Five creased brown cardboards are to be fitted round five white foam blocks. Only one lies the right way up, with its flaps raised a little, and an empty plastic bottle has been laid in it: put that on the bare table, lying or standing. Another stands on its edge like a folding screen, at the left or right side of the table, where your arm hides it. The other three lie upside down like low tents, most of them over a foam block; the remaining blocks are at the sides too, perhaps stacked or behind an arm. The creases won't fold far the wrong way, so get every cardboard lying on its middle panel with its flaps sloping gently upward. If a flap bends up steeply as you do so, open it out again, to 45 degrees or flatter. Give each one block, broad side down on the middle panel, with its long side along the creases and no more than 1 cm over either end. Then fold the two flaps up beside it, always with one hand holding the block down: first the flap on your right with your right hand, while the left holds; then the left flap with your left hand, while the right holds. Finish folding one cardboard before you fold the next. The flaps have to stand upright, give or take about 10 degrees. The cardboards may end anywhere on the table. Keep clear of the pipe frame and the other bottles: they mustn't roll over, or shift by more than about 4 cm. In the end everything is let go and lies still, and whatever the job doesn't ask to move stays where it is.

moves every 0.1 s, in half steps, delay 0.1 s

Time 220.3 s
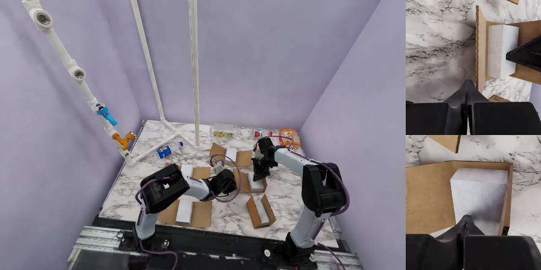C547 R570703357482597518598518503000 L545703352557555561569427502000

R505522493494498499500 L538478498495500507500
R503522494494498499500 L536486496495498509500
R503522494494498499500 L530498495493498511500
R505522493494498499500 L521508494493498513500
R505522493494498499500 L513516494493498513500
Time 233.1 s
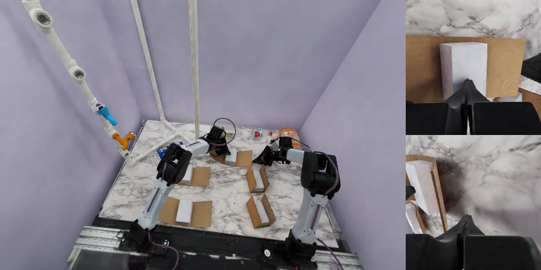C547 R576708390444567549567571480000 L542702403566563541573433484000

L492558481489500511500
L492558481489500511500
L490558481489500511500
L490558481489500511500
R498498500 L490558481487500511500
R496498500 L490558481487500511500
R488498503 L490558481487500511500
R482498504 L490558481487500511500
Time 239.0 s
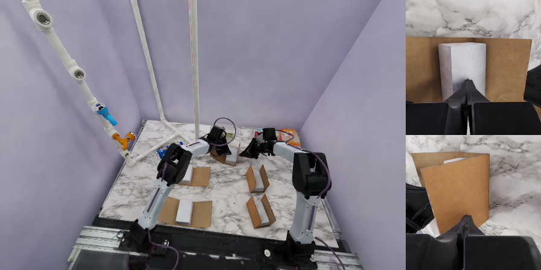C547 R556697395445569548568570477000 L543701403568561542572432482000

R499404508502500462500 L500360500530492483500
R485408510499500456500 L485372496536484484500
R454446505495500456500 L468396483541474485500
R442482502487500459500 L458408485547464485500
R440530503484504464500 L453412491553458484500
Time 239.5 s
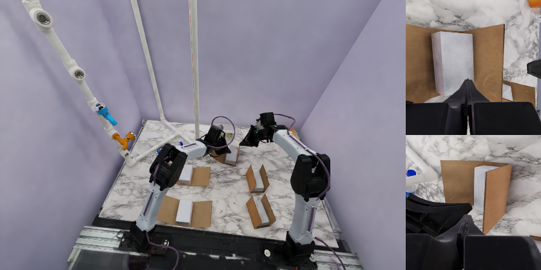C547 R551677400457574552579559482000 L539692398566556551572433480000

R443566508480508466500 L450404500556454482500
R454596505478510466500 L441394515554460480500
R462600506480510466500 L430390526550466478500
R487598506485510459500 L418390539540474479500
R508598503487512455500 L410398542532484482500
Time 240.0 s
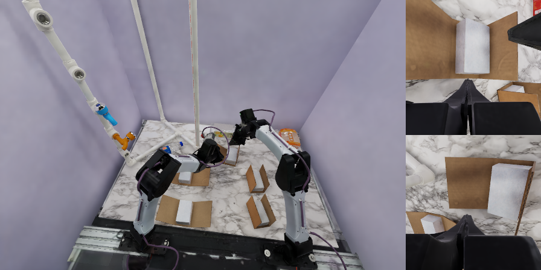C547 R537682402468582547587545481000 L527692390554545571576437482000

R524586499489510459500 L421408545526488485500
R532584496491510459500 L424428539523494487500
R534584496491508459500 L433444530519502490500
R528568499494506464500 L447472526517504492500
R520556498495504472500 L461482529517506492500
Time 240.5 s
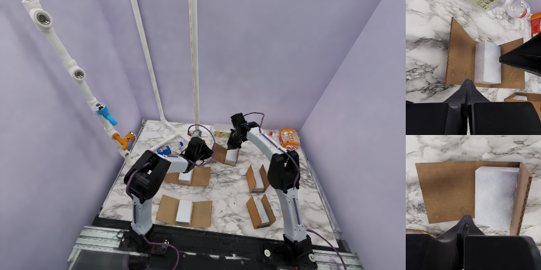C547 R538693402485588544593528475000 L511688396549539578575435485000

R518542498496502480500 L477484531519506492500
R516528500498502484500 L494482523517508494500
R514526500496500486500 L496496517512506497500
R514526498497500488500 L493500513510504499500
R510524499497500490500 L492498515510502497500
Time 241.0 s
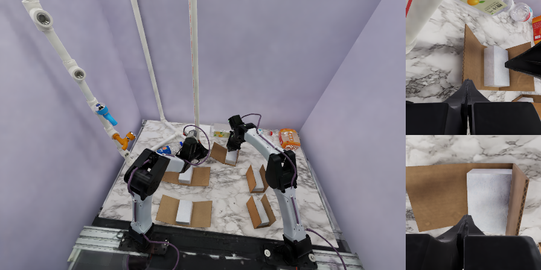C547 R540696402492590544594522474000 L507691399551536578574435483000

R508522495497500492500 L490500515510502499500
R504514496 L490500515510502499500
R501510494 L492496515510502499500
R499508494 L492494517510502497500
R500508496 L492494515508502497500
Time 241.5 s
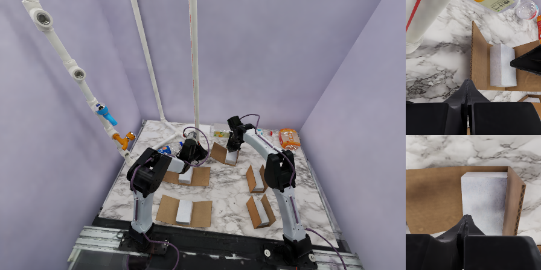C547 R541698402495590544595518474000 L506695399550537578574435483000

R502506496 L492490515510502497500
R500506496 L493484513510502497500
R502506496 L495480513510502497500
R500506496 L495478513510502497500
R500504496 L495478513510502499500
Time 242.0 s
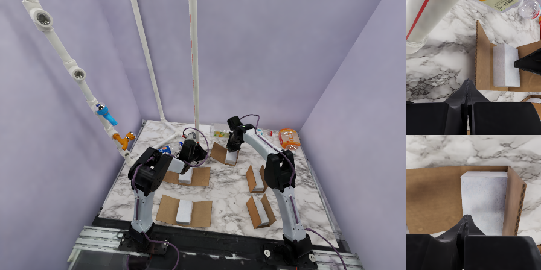C547 R541698402495590543595517474000 L505696400550538578574435483000

L495478513510502499500
L497480510510502499500
L499482508508500497500
L502486504
L502492502
